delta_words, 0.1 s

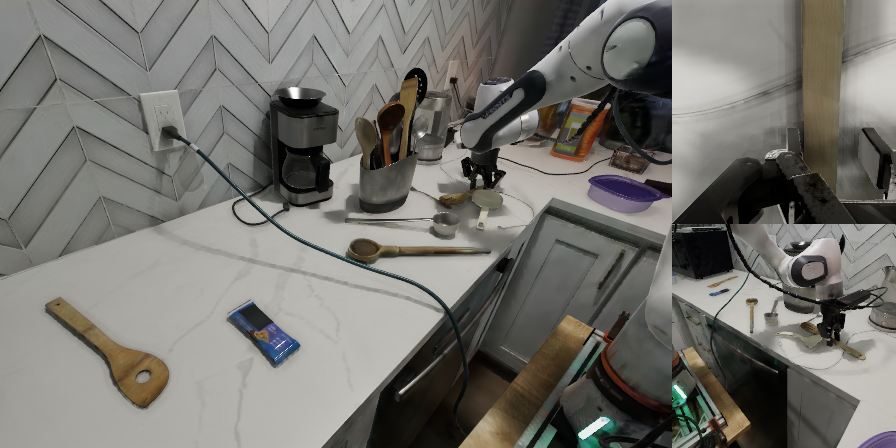R 485 455 947, 24 96 16, 59 -1 -81, 39. Camera 468, 3 54 84, 100 -6 0

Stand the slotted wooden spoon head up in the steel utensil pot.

R down 1 away 5 tipaway 0 close 4
